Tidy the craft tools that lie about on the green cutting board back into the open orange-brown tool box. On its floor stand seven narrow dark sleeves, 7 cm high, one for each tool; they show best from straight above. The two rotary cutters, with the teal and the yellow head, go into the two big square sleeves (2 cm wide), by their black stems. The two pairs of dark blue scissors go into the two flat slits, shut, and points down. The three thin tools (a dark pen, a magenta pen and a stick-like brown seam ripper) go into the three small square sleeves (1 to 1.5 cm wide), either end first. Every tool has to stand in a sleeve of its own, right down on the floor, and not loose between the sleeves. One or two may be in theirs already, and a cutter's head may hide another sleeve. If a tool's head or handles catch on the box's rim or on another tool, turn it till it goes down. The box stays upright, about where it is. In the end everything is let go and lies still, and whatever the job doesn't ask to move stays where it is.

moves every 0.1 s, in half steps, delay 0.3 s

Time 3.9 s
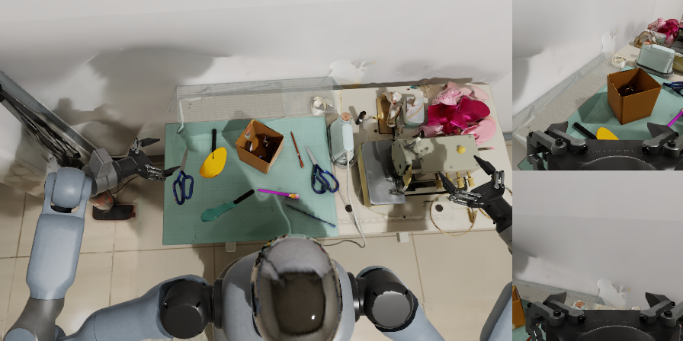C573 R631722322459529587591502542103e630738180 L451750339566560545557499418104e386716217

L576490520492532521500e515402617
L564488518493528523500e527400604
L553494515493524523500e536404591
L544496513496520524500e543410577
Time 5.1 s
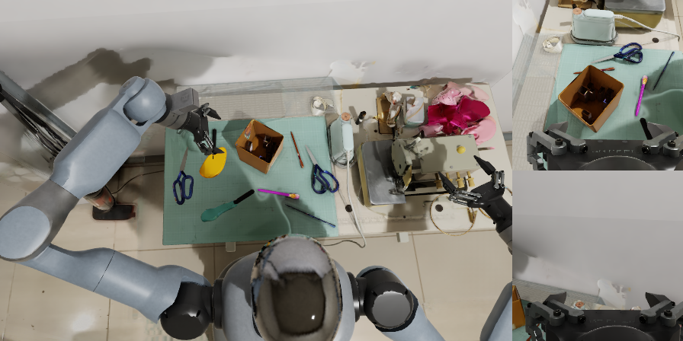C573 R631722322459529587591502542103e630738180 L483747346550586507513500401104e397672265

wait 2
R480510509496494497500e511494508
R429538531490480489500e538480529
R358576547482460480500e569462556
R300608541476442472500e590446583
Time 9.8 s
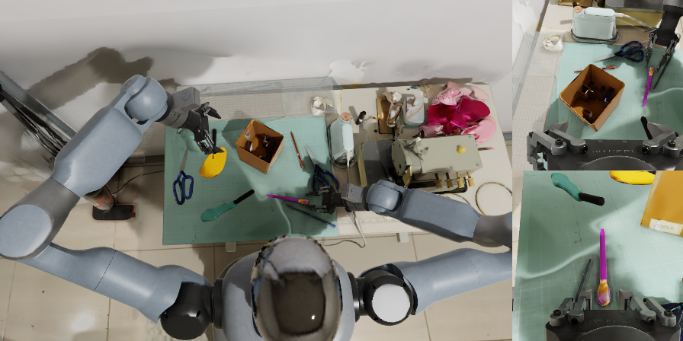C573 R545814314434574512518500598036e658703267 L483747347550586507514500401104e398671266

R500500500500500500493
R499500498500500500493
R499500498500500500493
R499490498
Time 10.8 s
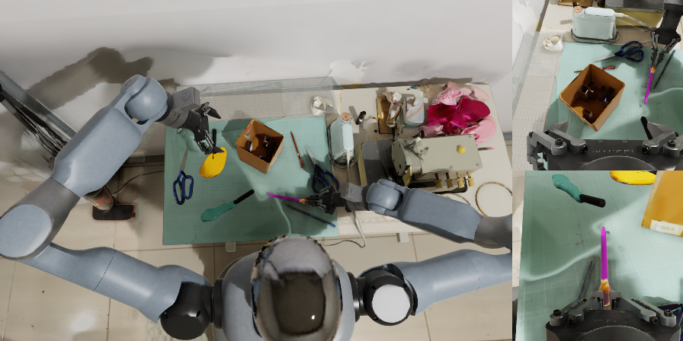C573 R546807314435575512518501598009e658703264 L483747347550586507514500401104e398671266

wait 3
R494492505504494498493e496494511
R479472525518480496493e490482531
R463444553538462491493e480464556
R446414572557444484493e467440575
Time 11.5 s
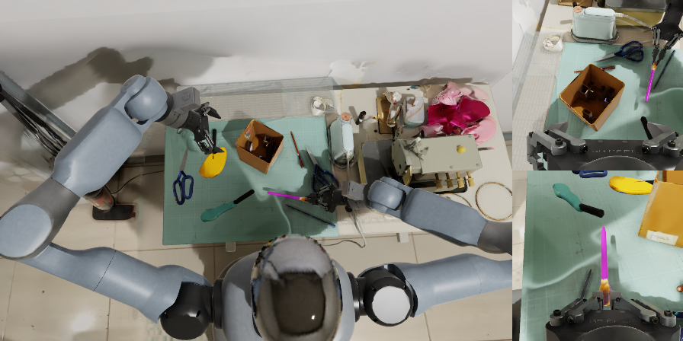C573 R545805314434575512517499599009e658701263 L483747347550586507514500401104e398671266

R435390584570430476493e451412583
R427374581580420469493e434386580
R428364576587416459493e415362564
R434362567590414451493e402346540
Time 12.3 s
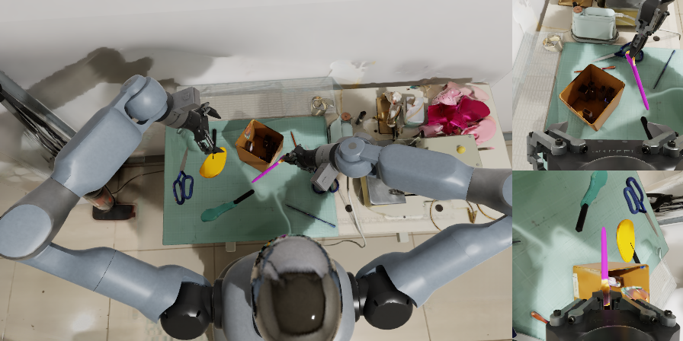C573 R523764341452581532422443526009e633662283 L483747347550586507514500401104e398671266

R478402528561458447493e406408436
R484424518545470459493e427436444
R492454511526484475493e456464463
R497482504511494490493e482486484
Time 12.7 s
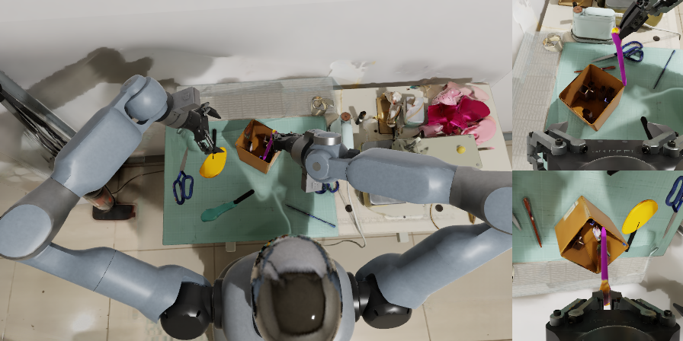C573 R517741349468575558406484469009e613639276 L483747347550586507514500401104e398671266

R498496501
hold
hold
hold
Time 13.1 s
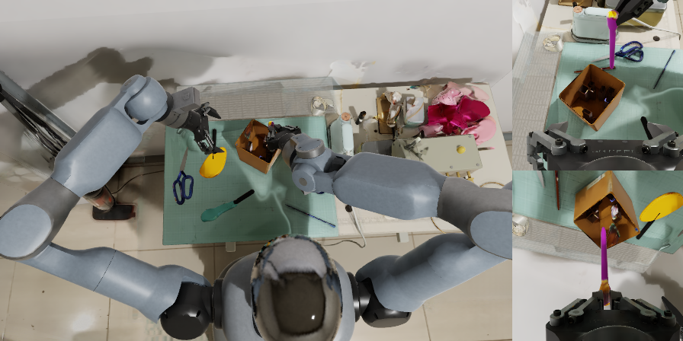C573 R516735351471571564408498461009e605632271 L483747347550586507514500401104e398671266

R501530497
R503560496
R505568491
R505568491
R502564495
R504566489
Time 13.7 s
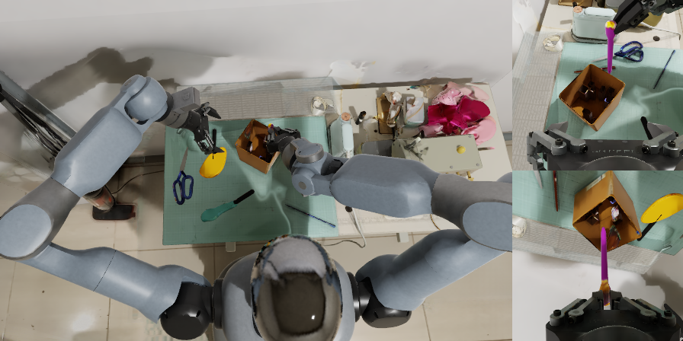C573 R516743351471571565408498461009e603633275 L483747347550586507514500401104e398671266

R501538493
R500532496e499518531
R499530498e501522535
R499534494
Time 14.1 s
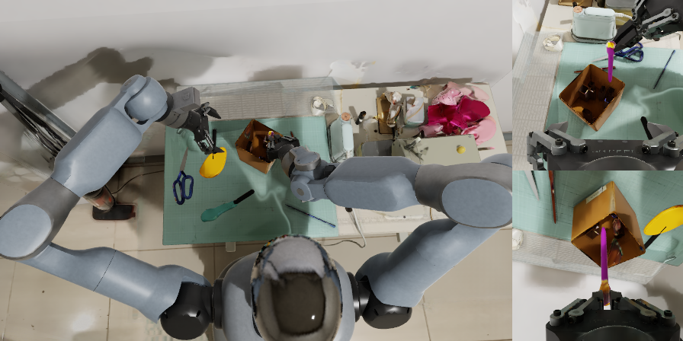C573 R516753350471571564408498461009e599635283 L483747347550586507514500401104e398671266

R498526496
R501520497
R502518499
R501516497e508518521
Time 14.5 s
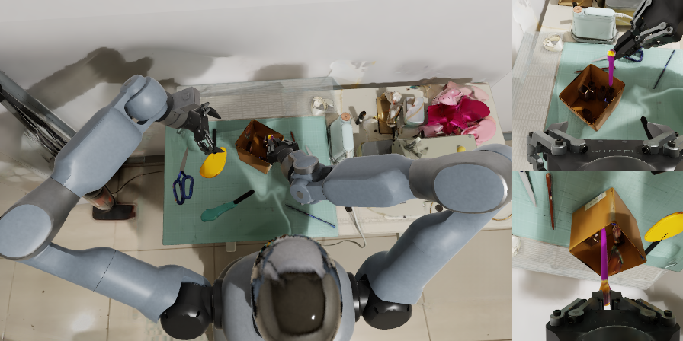C573 R516758350471571564408497461009e598638288 L483747347550586507514500401104e398671266

R501514497e512520521
R498512496
R497512499
R499510498
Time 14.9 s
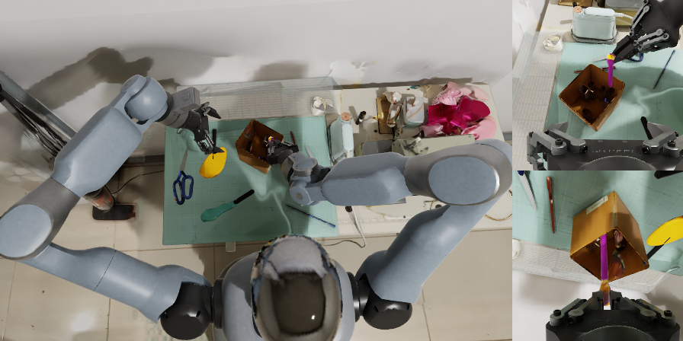C573 R516761349471571564408498461009e597640291 L483747347550586507514500401104e398671266

R500506500
Re507508506
Re507506506
hold
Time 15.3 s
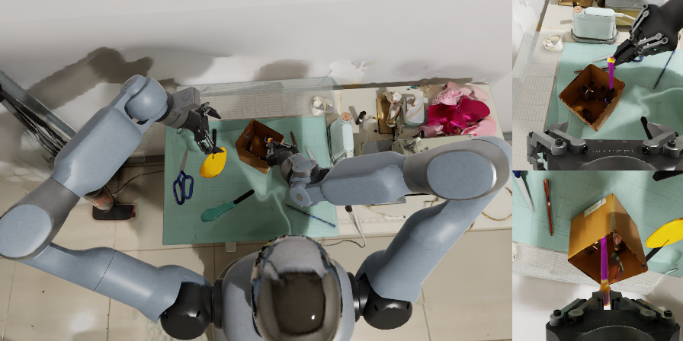C573 R516763349471571564408497461009e598642292 L483747347550586507514500401104e398671266

hold
hold
R499506498501500502506
R499512498
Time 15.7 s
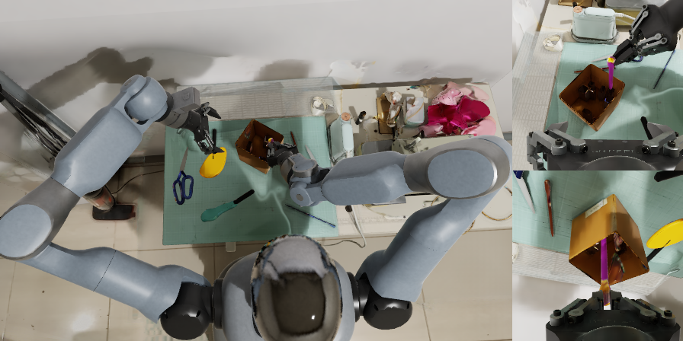C573 R516763349471571564408498461009e598643293 L483747347550586507514500401104e398671266

R500520496
R500524496
R501534497e497528532
R503544496e496536539
R502548495
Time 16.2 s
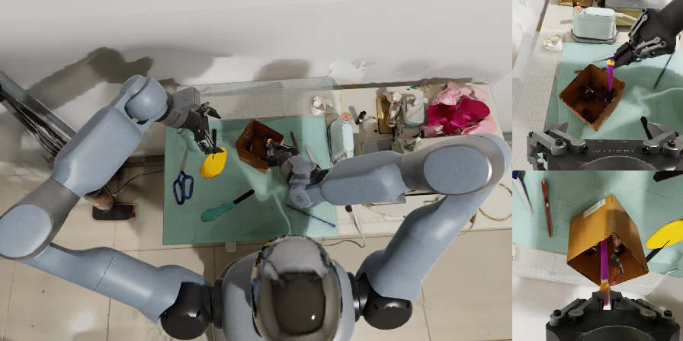C573 R515766349470570565408497461009e597645296 L483747347550586507514500401104e398671266

R503540496
R504534498
R502526499e513536527
R502520499e522540527
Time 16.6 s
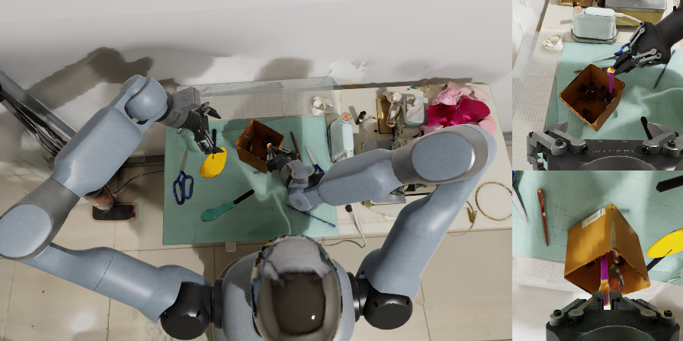C573 R515774348470570565408497461009e596650302 L483747347550586507514500401104e398671266

R499518498
R500514500
R501512502
R503514501e518530516
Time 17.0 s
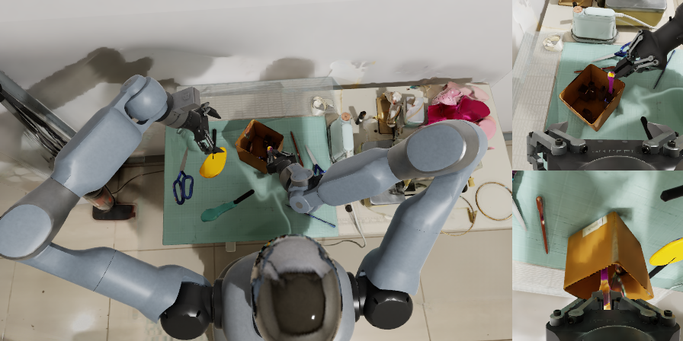C573 R516778348471571564408497461009e596656307 L483747347550586507514500401104e398671266

R503514501e524536518
R502512499
R500504500
hold
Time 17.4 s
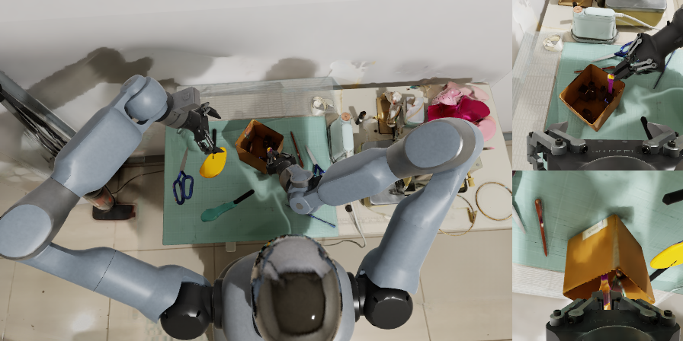C573 R516781348471571564408497461009e597659309 L483747347550586507514500401104e398671266

hold
hold
R499500503500500500516
R498500501500500500516
R500500500500500500513
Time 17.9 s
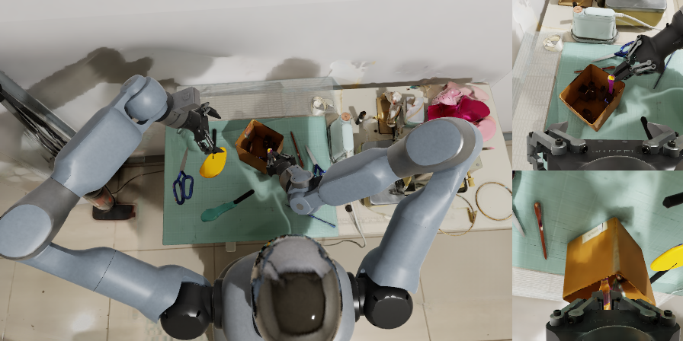C573 R516781348471571564408497461009e598661310 L483747347550586507514500401104e398671266

hold
hold
hold
hold
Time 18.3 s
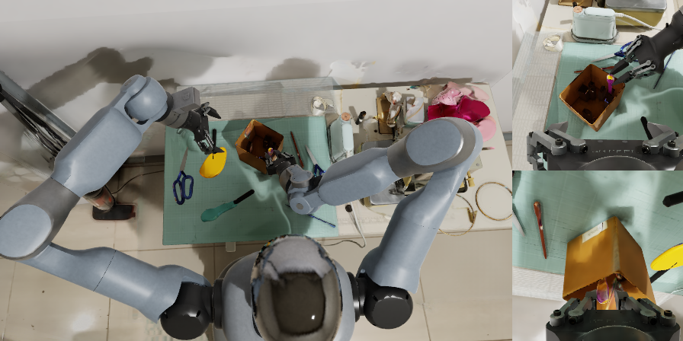C573 R516781348471571564408497461024e599661310 L483747347550586507514500401104e398671266

R505490491
R508480481
R515460462
R520446449e550476461
R512462464e538488473
R501488484
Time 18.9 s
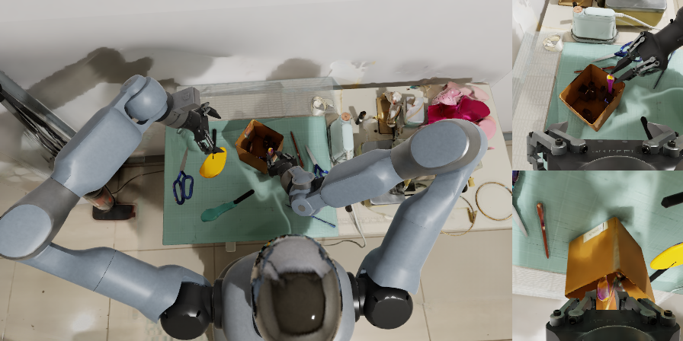C573 R518777345471571565408497462024e601659307 L483747347550586507514500401104e398671266

hold
hold
hold
R504502500e504500498
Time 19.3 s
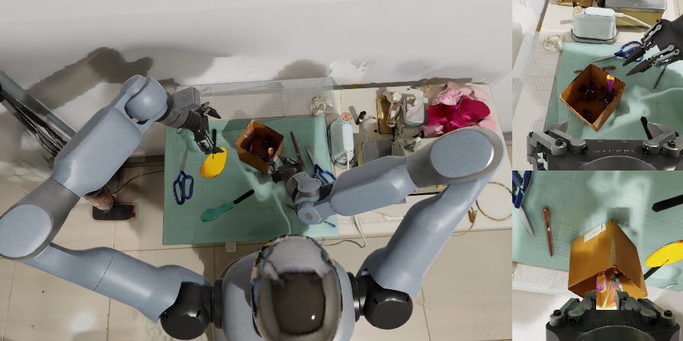C573 R520773341471571564408497461024e607657303 L483747347550586507514500401104e398671266

R512508506496500497500e511500495
R525514510494498492500e520500491
R538516520491498486500e530500484
R550520523486498484500e538500478
R559522523483498484500e544502472
R571524520482500484500e548504471
R578526512477500484500e549506468
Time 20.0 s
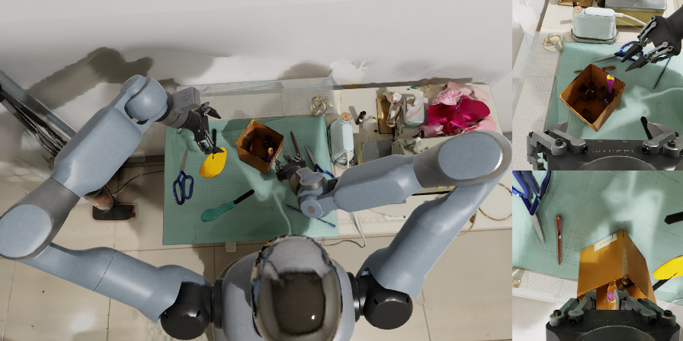C573 R526777342476578558409502458024e612657301 L483747347550586507514500401104e398671266

R583524503473500486500e550506465
R582520496473500489500e548508466
R581518488471500489500e546510467
R576514482472502491500e541512470
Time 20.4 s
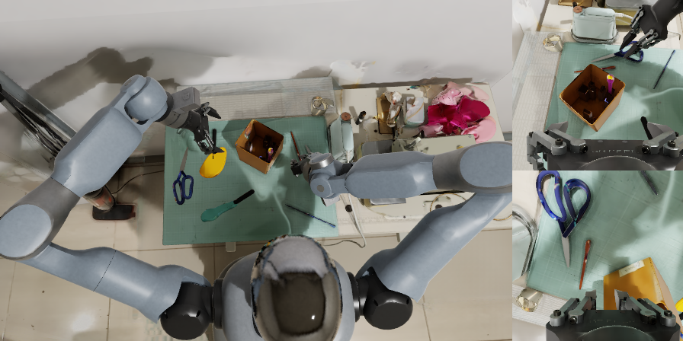C573 R542783342484589543411506456024e621658295 L483747347550586507514500401104e398671266

R566510480475502494500e536510472
R554506479479502497500e528510476
R541504485484502499500e520508482
R525502493491502500500e513504490
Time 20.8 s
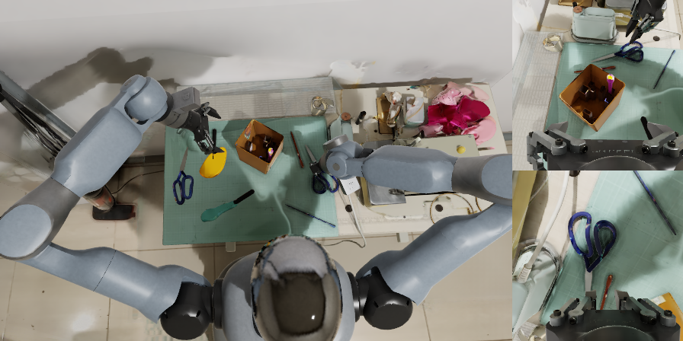C573 R557786337491597523411502454024e629660289 L483747347550586507514500401104e398671266

R511500499e505502496
hold
hold
hold
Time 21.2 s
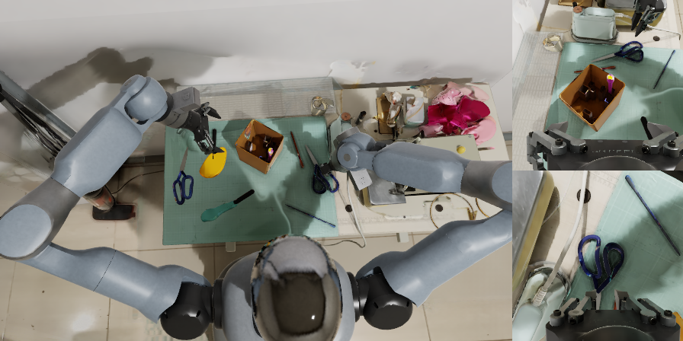C573 R562787334492598515411499455024e633661286 L483747347550586507514500401104e398671266

hold
hold
hold
hold
R506528493497502495512
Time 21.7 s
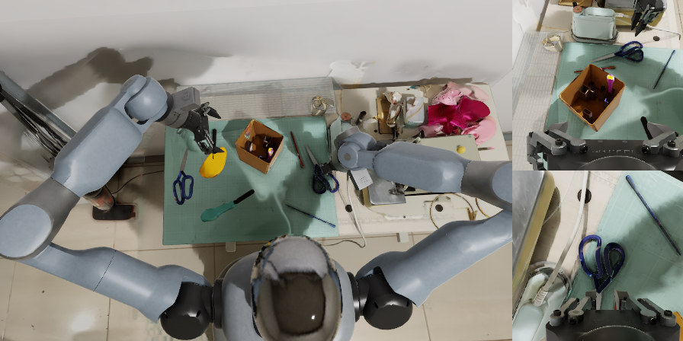C573 R562787335492598516411500455024e632662287 L483747347550586507514500401104e398671266

R509558487498502490512
R510566480496502491509
R511566477496502491500e460504546
R512570479496502491500e451506552
R512566479496500491500
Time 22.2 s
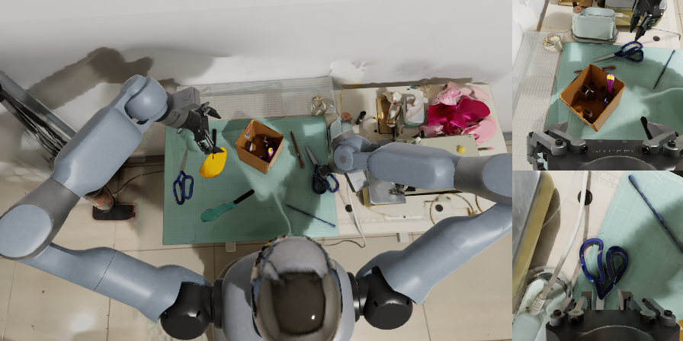C573 R563795333496599515410503456035e628663292 L483747347550586507514500401104e398671266

R509562491497500495500
R505554502
R504538503
R500516500500502500465
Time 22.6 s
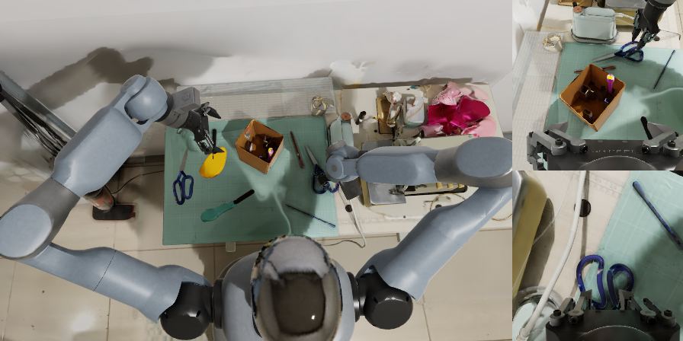C573 R565807331501599513410506457036e622665300 L483747347550586507514500401104e398671266

R500504500500500500465
R500502500500500500475
R500502500500500500479
R499502498500500500479
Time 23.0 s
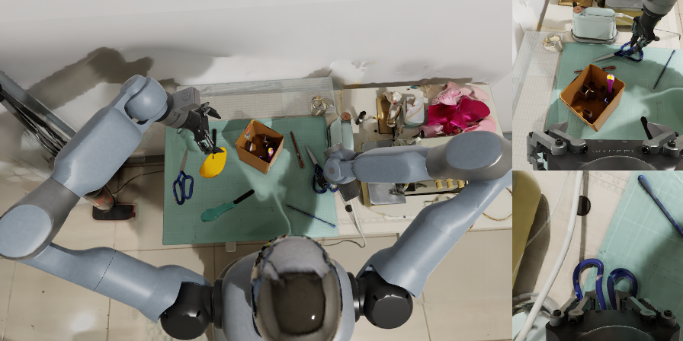C573 R565812331501599513410506457022e620669303 L483747347550586507514500401104e398671266

R499502498499500498479
R500492500
R502482499
R500458500
R499440498
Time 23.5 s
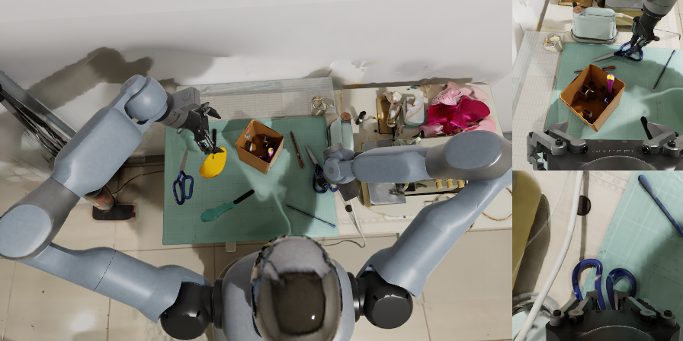C573 R565812331502599512410507457022e620667303 L483747347550586507514500401104e398671266

R498458501
R497484504
hold
hold
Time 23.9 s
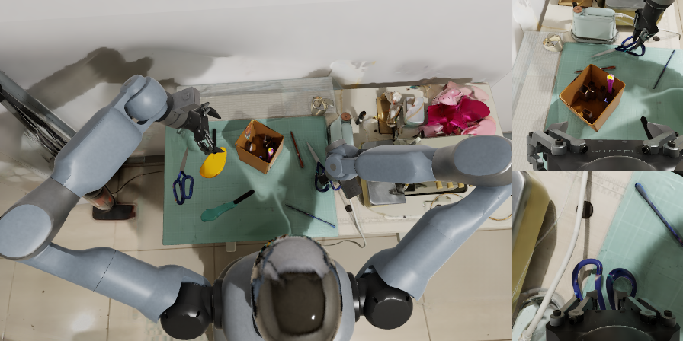C573 R566803331502599513410507457022e621664299 L483747347550586507514500401104e398671266

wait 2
R497498499501502502490e503500496
R494494505499508503490e505502497
R488488512498516505490e507504497
R481482525500522509490e511506495
R476480529499530512490e514508496
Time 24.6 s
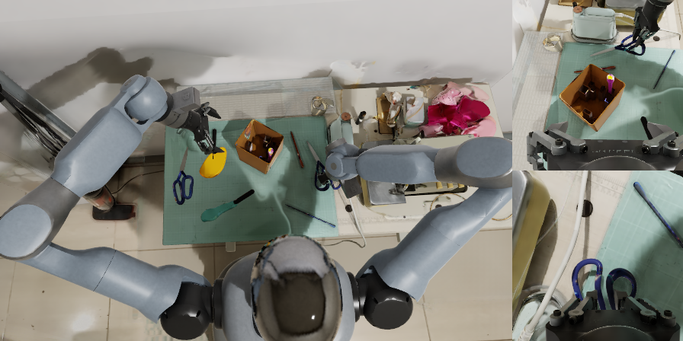C573 R565803331501599512409506459022e622663298 L483747347550586507514500401104e398671266

R470474534496536515490e514510496
R464466537493540519490e515512495
R460458541492542519490e517514494
R455452541491544522490e517516494
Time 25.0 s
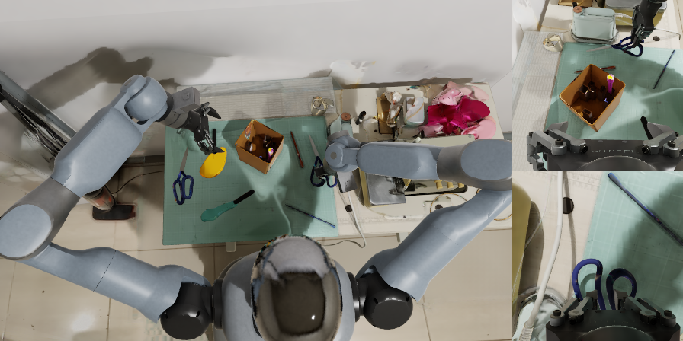C573 R560799334496600509402498478022e624665298 L483747347550586507514500401104e398671266

R448444540487546524490e519516493
R446436536484546527490e519516493
R443426538483544530490e519516493
R444420535479542530490e519516493
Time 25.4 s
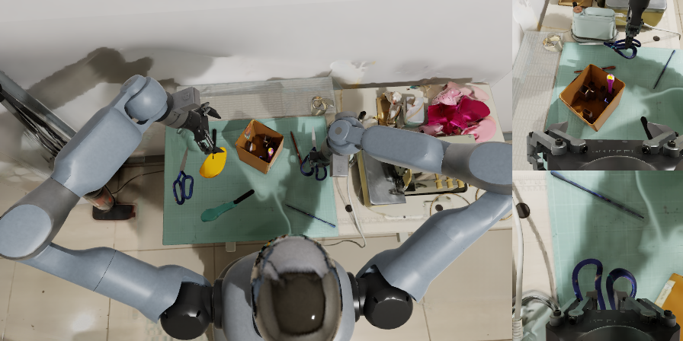C573 R551790340482598503402482511022e628667296 L483747347550586507514500401104e398671266

R441412534480540532490e517516494
R446408535480536532490e516516492
R450404530480530532490e516514492
R456404528480526532490e514514493
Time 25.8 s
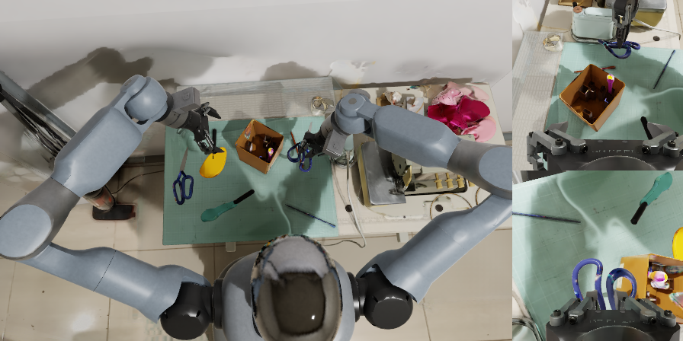C573 R538774345461592496416466543022e631671295 L483747347550586507514500401104e398671266

R463408524481522529490e514512493
R471418523485518525490e511510495
R476430520488514521490e508508494
R484446514490510516490e507506497
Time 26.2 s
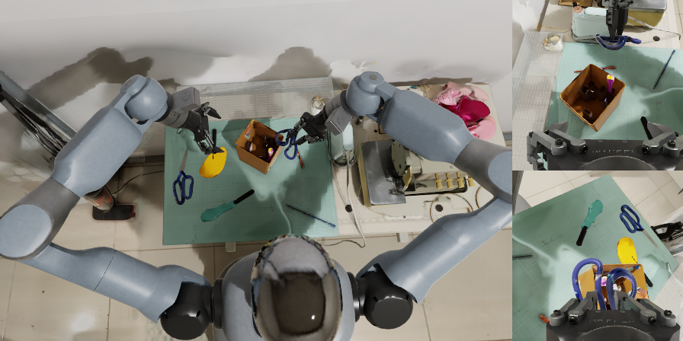C573 R528754348441580491434458563022e634673293 L483747347550586507514500401104e398671266

R494468512495508509490e505504497
R499486507e504502498
R500496504
hold
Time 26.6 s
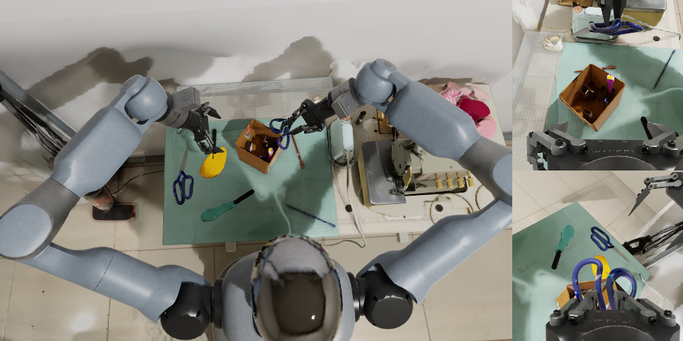C573 R524744351431572490444456570022e636674293 L483747347550586507514500401104e398671266

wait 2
R485496501494504507490e500508504
R450488502483514521490e499526516
R417484511466526536490e500552529
R401480520453536546490e500576538
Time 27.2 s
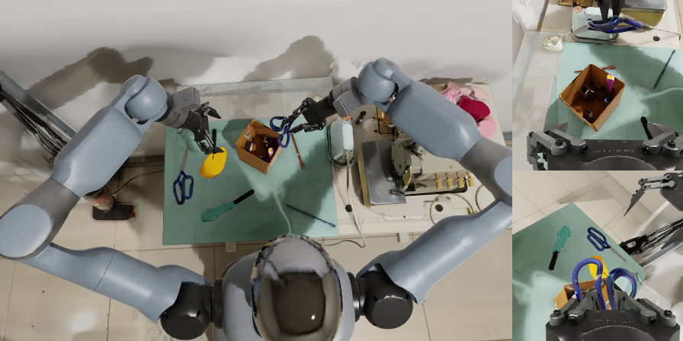C573 R523742351430570491446456572022e636677294 L483747347550586507514500401104e398671266

R408484539443546547490e501592535
R428494549438548542490e502596528
R452508553439544535490e502590519
R476520547450534526490e502574510
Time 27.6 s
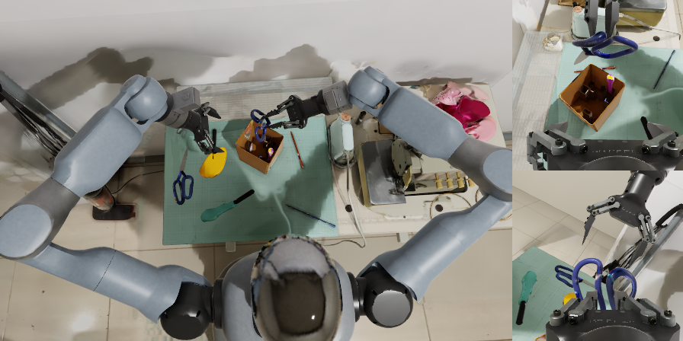C573 R504737356410543494480470593022e636688298 L483747347550586507514500401104e398671266

R490518531469520515490e502548504
R498508514487508506490e501520502
R501500506
hold
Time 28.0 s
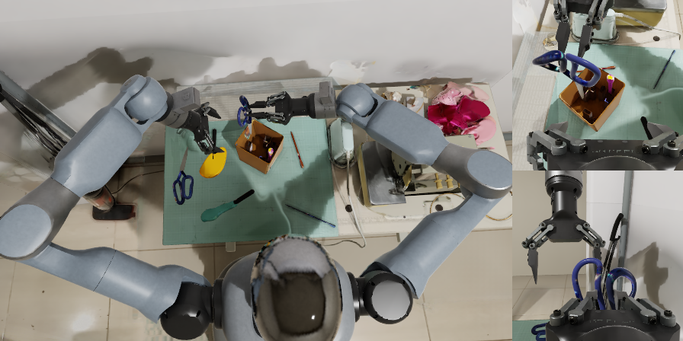C573 R497739365403525505506503600022e636702302 L483747347550586507514500401104e398671266

hold
hold
hold
hold
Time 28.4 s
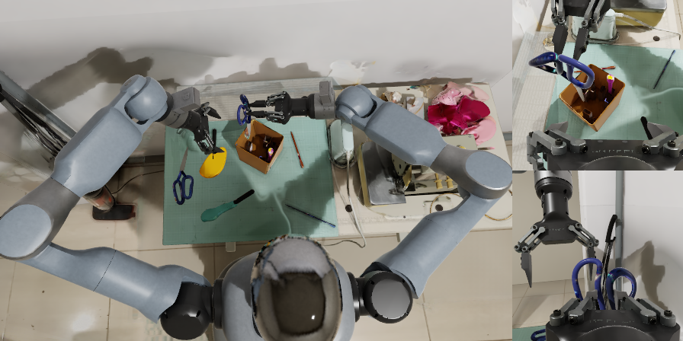C573 R497739365403524506507504600022e636704302 L483747347550586507514500401104e398671266

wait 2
R504524498500500504490
R506544499497500508490
R508558498495502504490
R506536499
R501524497
R499524498
R499528498500498500490
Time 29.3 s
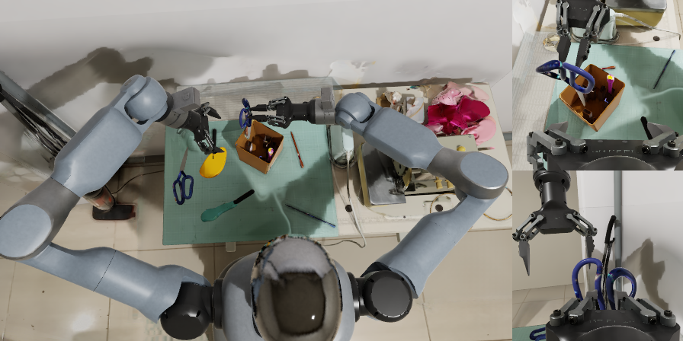C573 R498747365402520506508506600022e636708302 L483747347550586507514500401104e398671266

R499524498
R502520499
R501518497
R499516498
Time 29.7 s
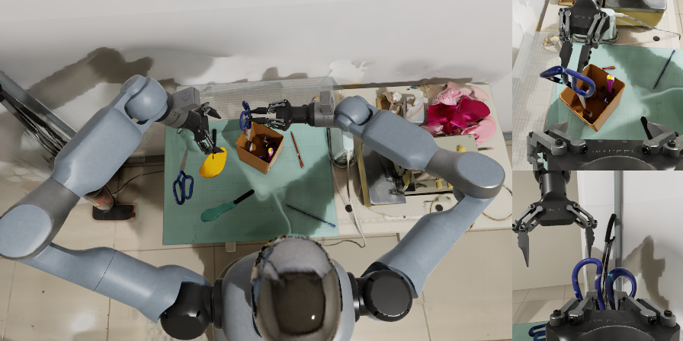C573 R498751365402520506507505600022e636709302 L483747347550586507514500401104e398671266

R498514496
R499514498e494490505
R499514498e494488505
R500508500
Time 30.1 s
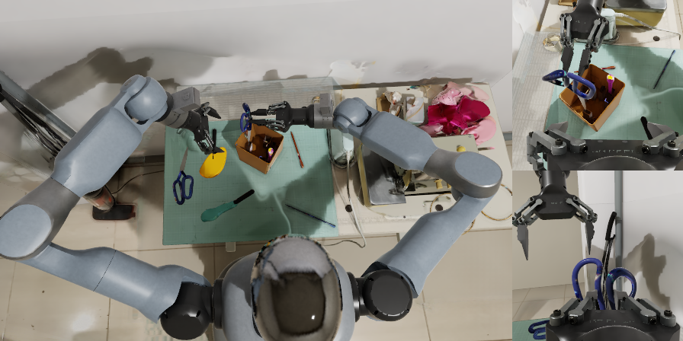C573 R498753365402520506507505600022e635710303 L483747347550586507514500401104e398671266

hold
hold
hold
hold
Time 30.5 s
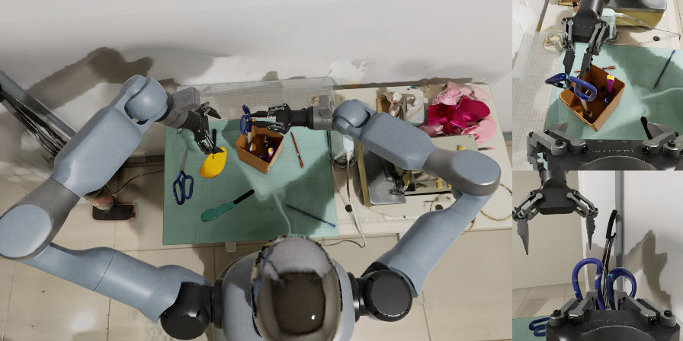C573 R498755365402520506507505600022e634709304 L483747347550586507514500401104e398671266

R500506500
R500514500498498501490
R499520498
R499524498499498498490
R496532495500496496490
R493542494502496495490
R497548495
R501542497497502499490e491502509
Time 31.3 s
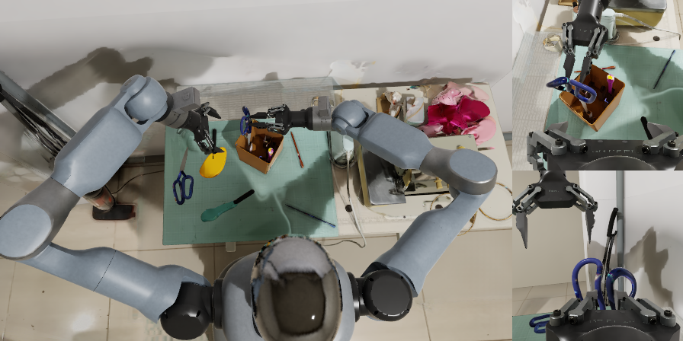C573 R498759365402521504505505600022e633711305 L483747347550586507514500401104e398671266

R502534499e491496509
R501526497
R501518502501502502490
R503518501
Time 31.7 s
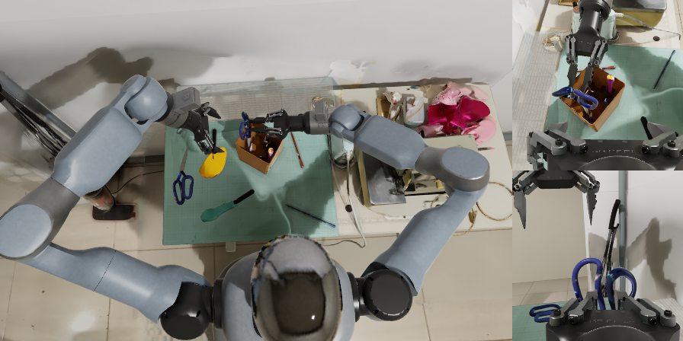C573 R497767364403522504505506600022e631712306 L483747347550586507514500401104e398671266

R503518496498502501490
R502514499e495492504
R501514497498502501490e494490505
R502514499
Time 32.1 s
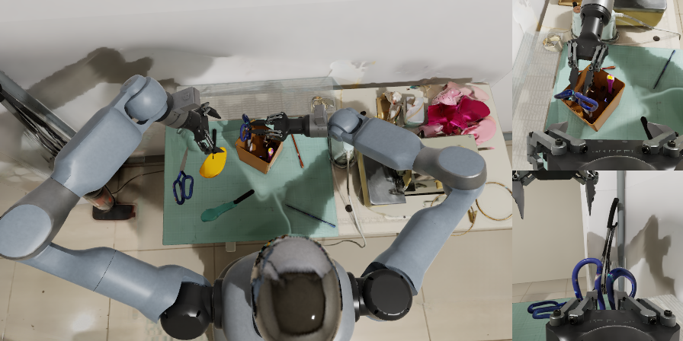C573 R497770364402521505506506600022e630712307 L483747347550586507514500401104e398671266

R502510499500502500490
R499506498
R498504496
R500502496
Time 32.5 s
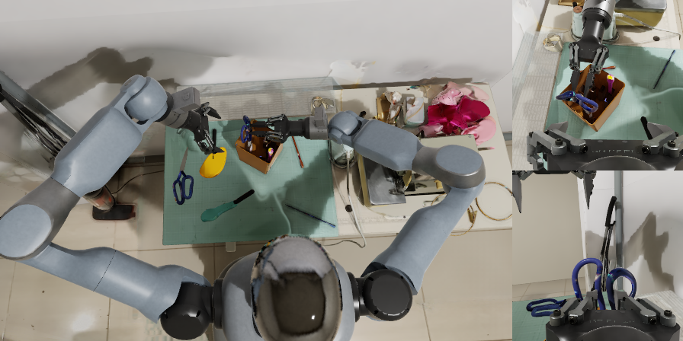C573 R498772364402520507508506599022e630712308 L483747347550586507514500401104e398671266

R500502496
R500502496
R498502496
hold
hold
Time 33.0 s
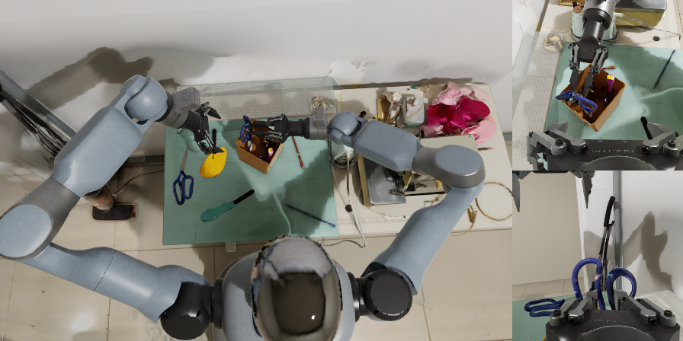C573 R498772364402520507508506599022e630712308 L483747347550586507514500401104e398671266

hold
hold
R500500500500500500514
R500500500500500500512
R500500500500500500510
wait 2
